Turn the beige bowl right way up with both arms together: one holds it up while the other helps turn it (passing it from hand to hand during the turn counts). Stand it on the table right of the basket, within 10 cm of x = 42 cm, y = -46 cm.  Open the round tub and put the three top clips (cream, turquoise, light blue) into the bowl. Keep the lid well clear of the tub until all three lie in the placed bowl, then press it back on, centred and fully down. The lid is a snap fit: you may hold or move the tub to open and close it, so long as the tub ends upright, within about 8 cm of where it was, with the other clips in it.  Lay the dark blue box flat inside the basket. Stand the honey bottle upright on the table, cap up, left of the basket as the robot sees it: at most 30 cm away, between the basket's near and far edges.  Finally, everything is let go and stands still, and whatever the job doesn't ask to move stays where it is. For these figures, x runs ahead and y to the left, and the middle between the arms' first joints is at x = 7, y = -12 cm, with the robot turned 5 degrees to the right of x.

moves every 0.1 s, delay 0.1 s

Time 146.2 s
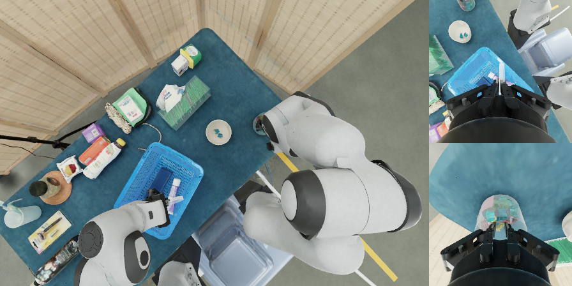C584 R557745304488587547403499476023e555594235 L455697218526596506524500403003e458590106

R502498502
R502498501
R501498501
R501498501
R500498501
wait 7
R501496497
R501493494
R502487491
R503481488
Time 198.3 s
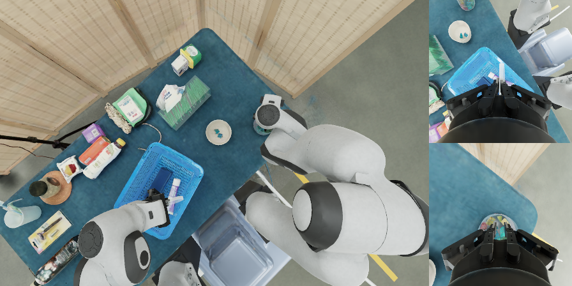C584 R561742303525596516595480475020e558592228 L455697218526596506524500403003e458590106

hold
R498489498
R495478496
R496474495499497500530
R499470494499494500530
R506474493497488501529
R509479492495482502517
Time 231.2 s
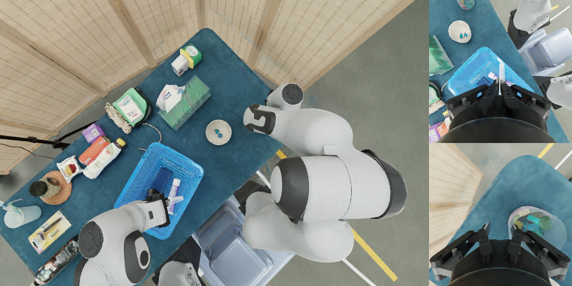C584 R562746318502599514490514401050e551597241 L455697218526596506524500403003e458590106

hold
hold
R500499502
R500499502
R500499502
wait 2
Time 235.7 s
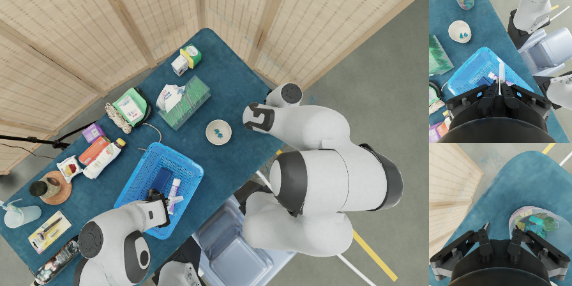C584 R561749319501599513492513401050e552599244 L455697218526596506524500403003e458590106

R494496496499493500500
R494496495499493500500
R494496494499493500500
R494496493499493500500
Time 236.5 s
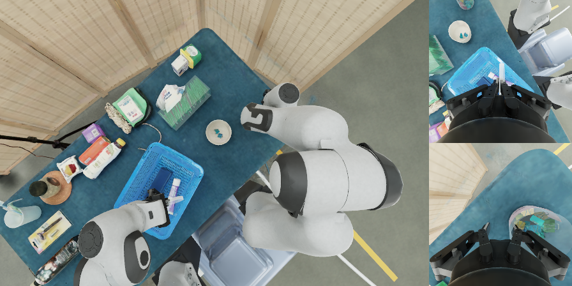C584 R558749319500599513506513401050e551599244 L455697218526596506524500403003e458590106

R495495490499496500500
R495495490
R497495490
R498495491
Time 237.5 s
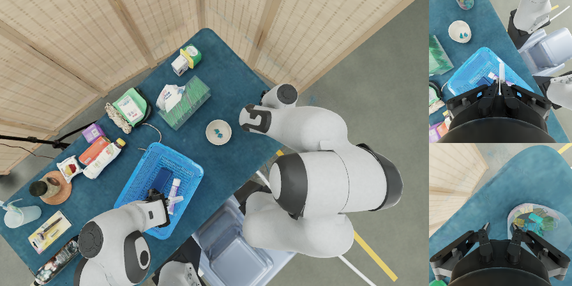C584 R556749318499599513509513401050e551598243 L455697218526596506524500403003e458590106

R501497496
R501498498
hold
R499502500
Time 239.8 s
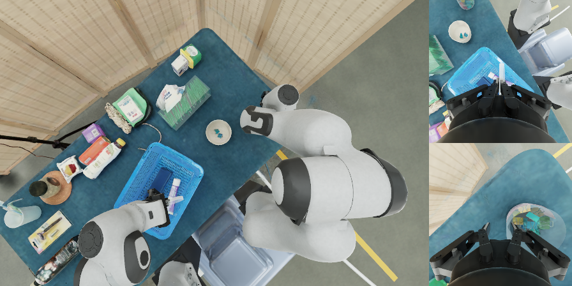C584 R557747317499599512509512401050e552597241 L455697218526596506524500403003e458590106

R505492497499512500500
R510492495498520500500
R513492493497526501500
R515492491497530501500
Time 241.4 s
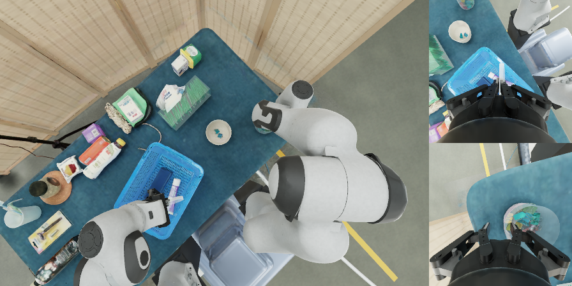C584 R573748309503600498410502457050e551597240 L455697218526596506524500403003e458590106

R497496490501514504500
R495496491501508504500
R495495492501505503500
R495495493501503503500
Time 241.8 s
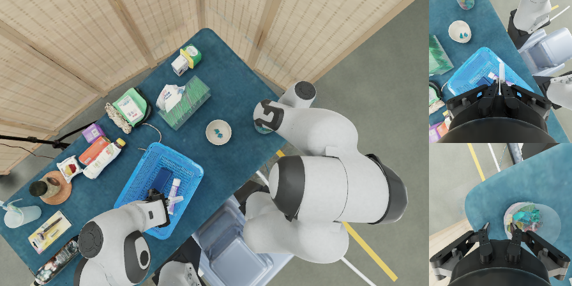C584 R573748308502600498406501466050e551597240 L455697218526596506524500403003e458590106

R495495493502503503500
R495495493502502503500
R495495494
R496495495
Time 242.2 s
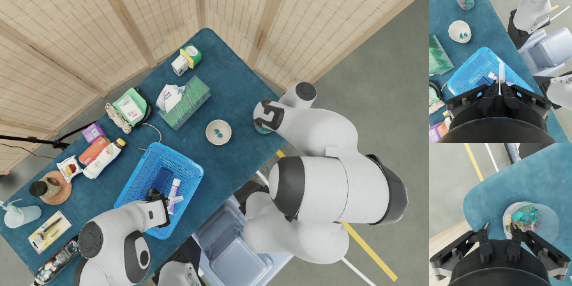C584 R572748307501600498405500468050e551597240 L455697218526596506524500403003e458590106

R498495498
R500496500
R502498501
R502500502
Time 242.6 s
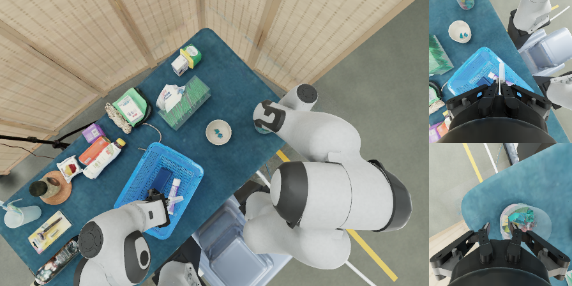C584 R571746306499600499405499468050e551595238 L455697218526596506524500403003e458590106

R502502502
R501502502
R501503501
R501503501
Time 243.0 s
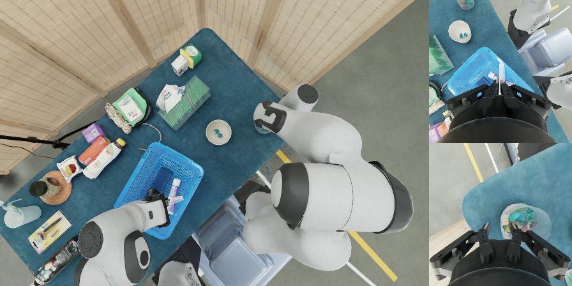C584 R572746306499600500405499467050e551595237 L455697218526596506524500403003e458590106

R501503501
R501503501
R501503501
R501503501
R501503501
R501503501
R500502501
R500502501
hold
R500500502
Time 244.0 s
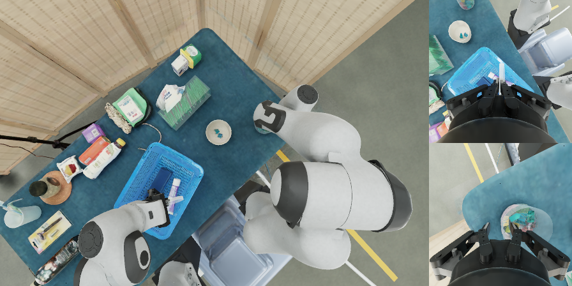C584 R572747306500600500405499468050e551595238 L455697218526596506524500403003e458590106

R499500502
R499499502
R500498502498499498500
R502497501496497497500
R504497500493494495500
R507497497489492492500
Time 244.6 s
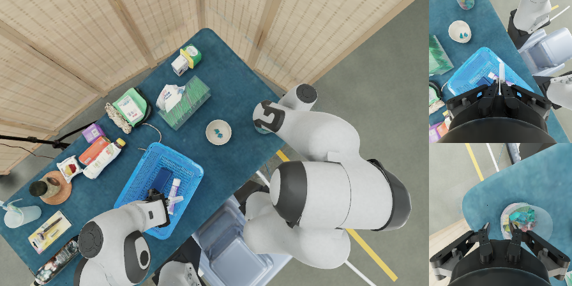C584 R571746307501600499407500464050e550596238 L455697218526596506524500403003e458590106

R510497496488491490500
R511498496487490489500
R511499497490493491500
R511500497492496492500
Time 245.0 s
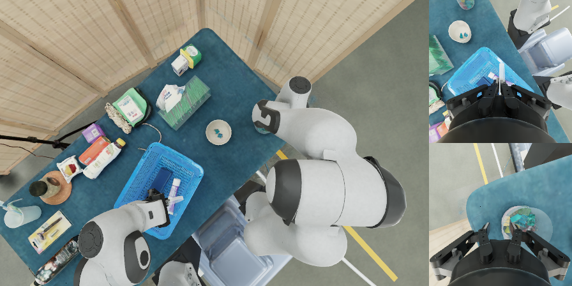C584 R572746307508599490411502454050e549596239 L455697218526596506524500403003e458590106

R512502497494498494500
R512502496496500495500
R511501496496500496500
R510499496497500496500
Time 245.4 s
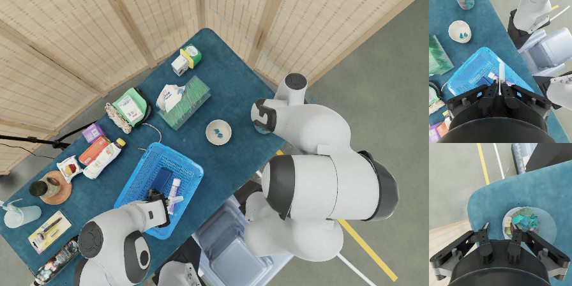C584 R573747307510599487412503453050e547597241 L455697218526596506524500403003e458590106

R509497496497500496500
R509497496497500496500
R509497496497500496500
R508498496498501497500
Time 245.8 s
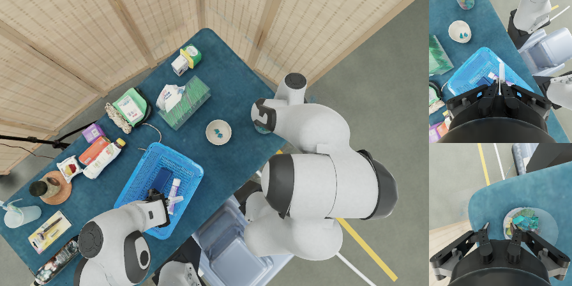C584 R573747307511598486412503452050e547598242 L455697218526596506524500403003e458590106

R504498498
hold
hold
hold
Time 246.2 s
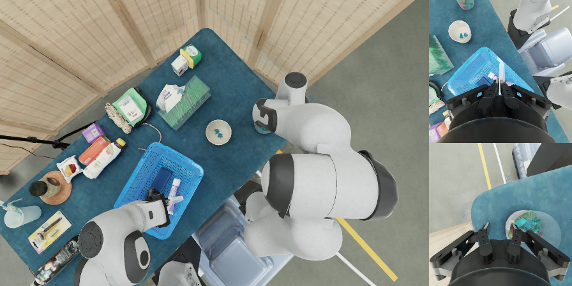C584 R575747306513598485412505453050e547598242 L455697218526596506524500403003e458590106

hold
hold
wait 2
R501500501500497499500
R501501503501495498500
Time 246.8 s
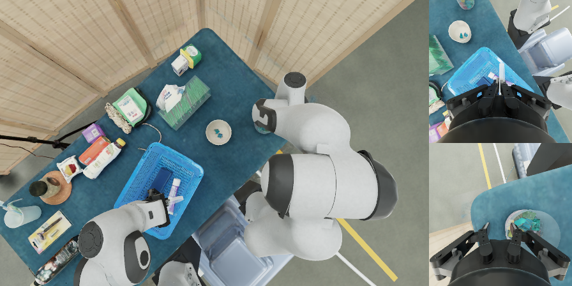C584 R575747306514598485412505452050e547598242 L455697218526596506524500403003e458590106

R500501506501493499500
R499502508501492500500
R497502511501487500500
R496503513501482500500
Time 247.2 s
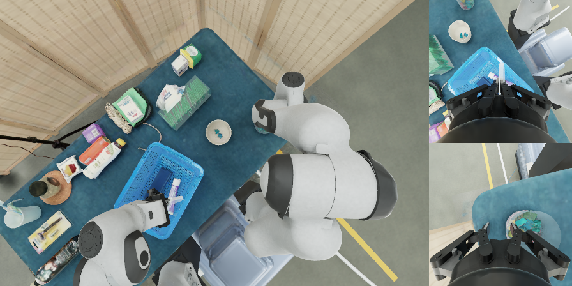C584 R575746307516598485416506447050e547598242 L455697218526596506524500403003e458590106

R495504513501481501500
R494505512502482501500
R494505511502483501500
R494505510502483501500
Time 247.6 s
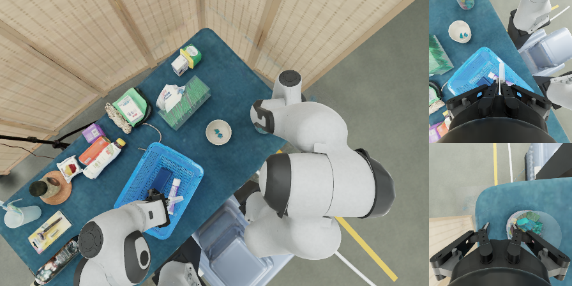C584 R574746310518598488425506434050e546598242 L455697218526596506524500403003e458590106

R493504510501483501500
R492504510501483502500
R492504510502482502500
R492504511502482502500
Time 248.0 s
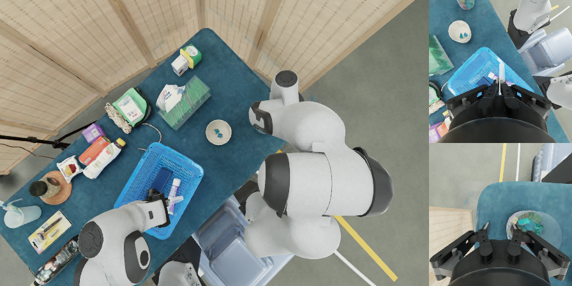C584 R572746312520598491436505424050e546598243 L455697218526596506524500403003e458590106

R493504510502482501500
R492504509501482501500
R492504508501482502500
R492504508502482502500
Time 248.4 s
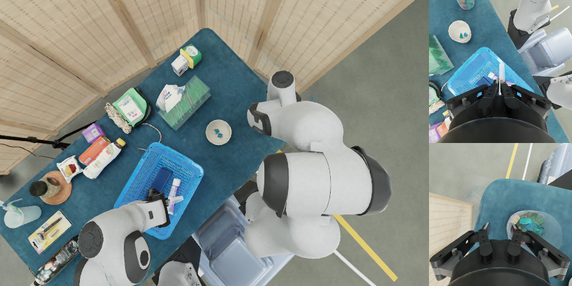C584 R571746314521598493449505414050e545598243 L455697218526596506524500403003e458590106

R492504508502483502500
R492504506502483502500
R492504505501483502500
R491504504501482502500
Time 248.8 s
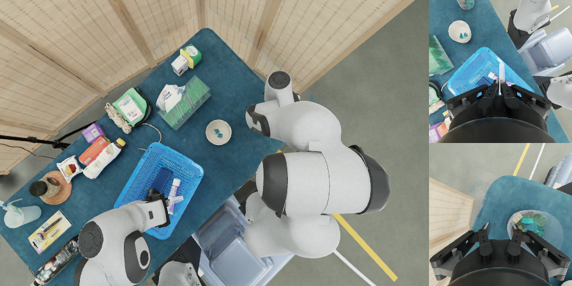C584 R569746316522598497462505407050e545599243 L455697218526596506524500403003e458590106

R493504503502487502500
R495504502502491502500
R497504500502494502500
R498503500502496503500
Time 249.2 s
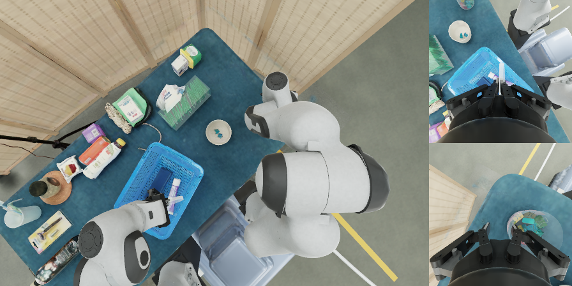C584 R567747317522597498470505405050e545599243 L455697218526596506524500403003e458590106

R498503500502496503500
R498503500502497503500
R499503499501498502500
R499502499
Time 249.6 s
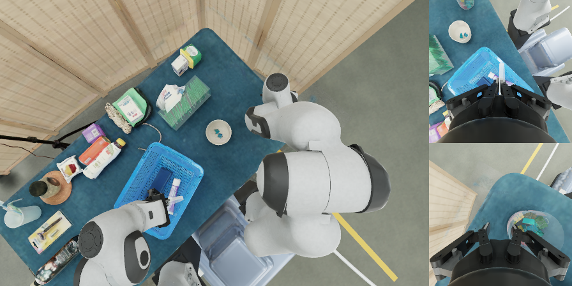C584 R567747317521598500473506404050e546599243 L455697218526596506524500403003e458590106

R498501499
hold
hold
hold
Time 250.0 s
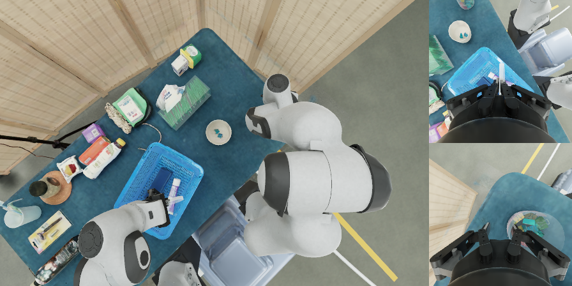C584 R567747317521598500474506404050e546599243 L455697218526596506524500403003e458590106

hold
hold
hold
hold
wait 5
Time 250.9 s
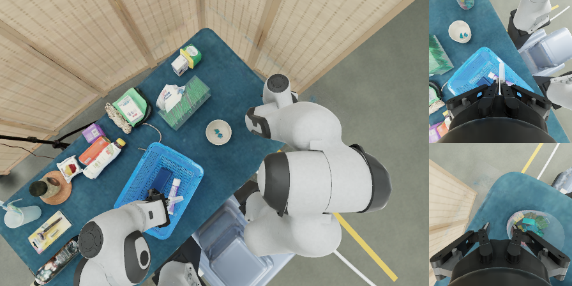C584 R567747317520598500473506404050e546598243 L455697218526596506524500403003e458590106

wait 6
R500493499
R500487498
R499473495
R499460492
R499453489500499500500
R500449488
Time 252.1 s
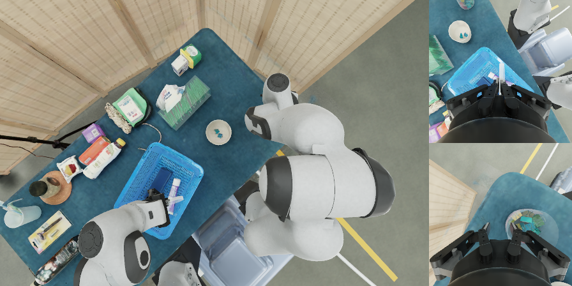C584 R566744316520598500473505404050e547597240 L455697218526596506524500403003e458590106

R502458488502489499500
R504468488503481497500
R505480486503471497469
R504487486504465497469
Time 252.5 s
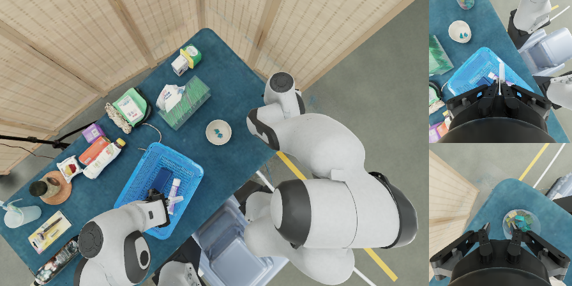C584 R564734314519598504488507401050e551592230 L455697218526596506524500403003e458590106

R503490487505461497470
R504490488506460497485
R504489489506460497500
R504488489506459497500
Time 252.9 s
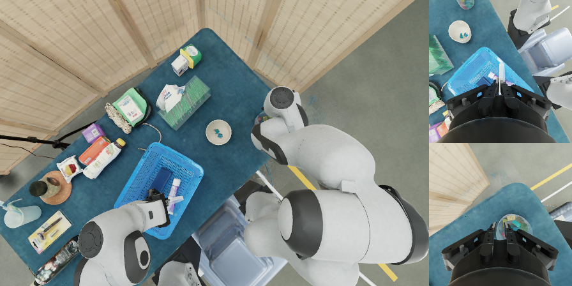C584 R563735310517597515529510405020e553591225 L455697218526596506524500403003e458590106

R504488490507459497500
R504488489507459498500
R503488489506459498500
R503489489506459497500
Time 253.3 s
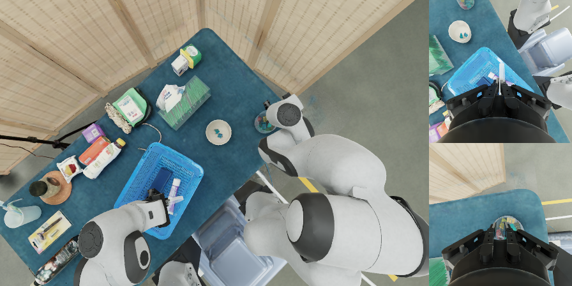C584 R563735307509596526566514426020e556590223 L455697218526596506524500403003e458590106

R501489489506460498500
R498489489506460498500
R494490489505459499500
R488491489505456500500e553502470
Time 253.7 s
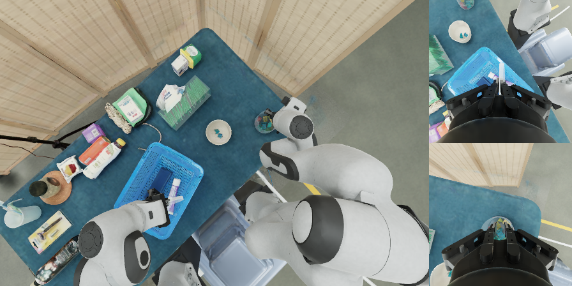C584 R566733304503594533589512457020e560590220 L455697218526596506524500403003e458590106

R485493488505455502500e564506467
R485495487505454503500e574511465
R484496487504463501500
R484497489504473499500
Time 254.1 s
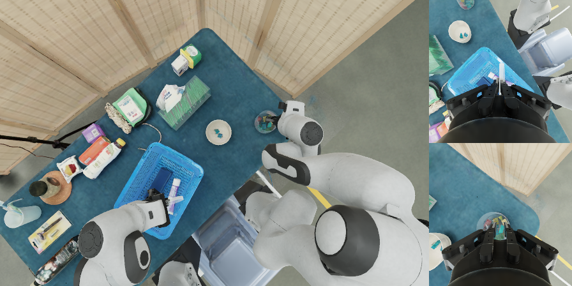C584 R565733301492593535600509498020e568590215 L455697218526596506524500403003e458590106

R486497493504483495500
R492498497505489490500
R497503500504494491500
R503512501501497492500e465498529
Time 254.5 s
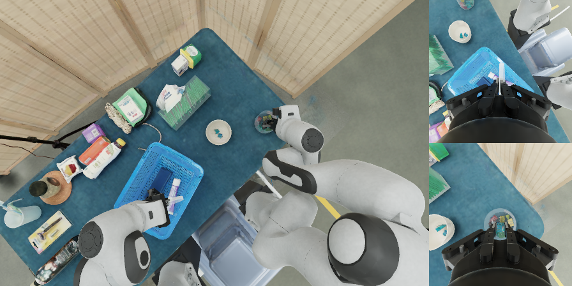C584 R560731300490592539599505513020e570590214 L455697218526596506524500403003e458590106

R505514500499499494500
R504509503499500496500
R504503506500499497500
R505500506
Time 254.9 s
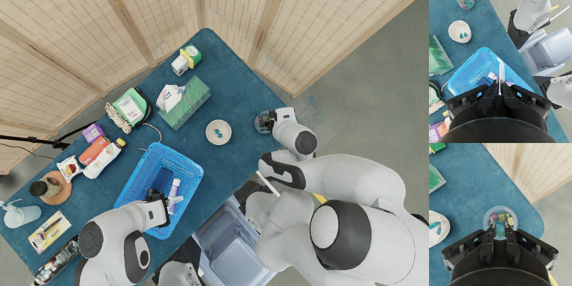C584 R560735299493592537599502514020e565590218 L455697218526596506524500403003e458590106

R507498506e494500503
R507498506
R505497506
R503497506
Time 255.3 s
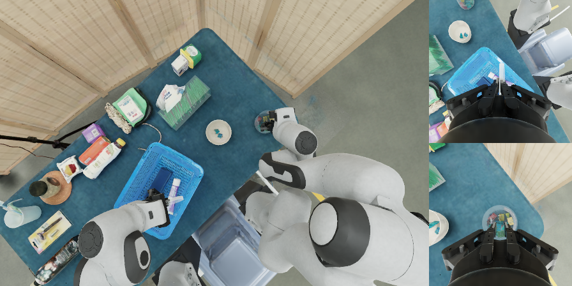C584 R561735299493592538599502514020e565590219 L455697218526596506524500403003e458590106

R501498504
R502500502
R502501500
hold
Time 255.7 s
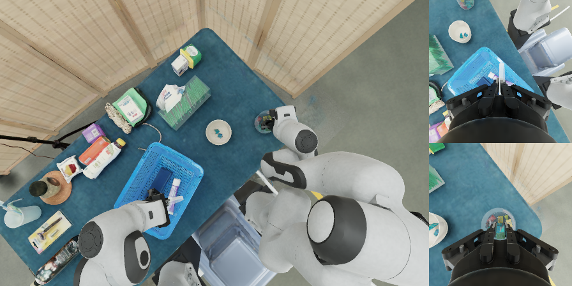C584 R562734300494592538599500514020e564590220 L455697218526596506524500403003e458590106

hold
hold
hold
hold
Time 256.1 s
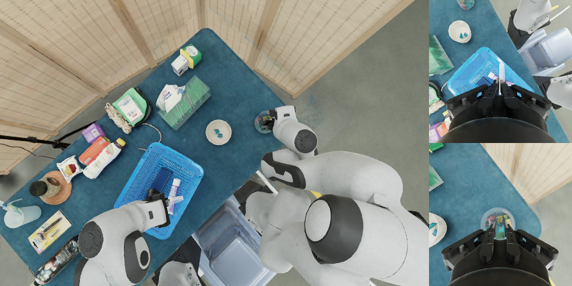C584 R562734300495592538599500514020e563590220 L455697218526596506524500403003e458590106

R498505502500501499500
R496511505500502498500
R495515507500502497500
R491520506500501497500e501510532
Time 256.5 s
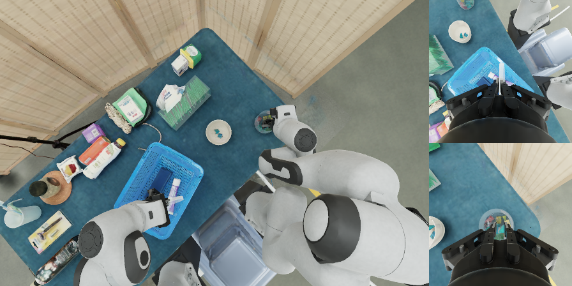C584 R563735303497592539599498511020e562590222 L455697218526596506524500403003e458590106

R491524502e509512535
R493528499e518515538
R494528495497500501500e523515535
R494531494496499502500
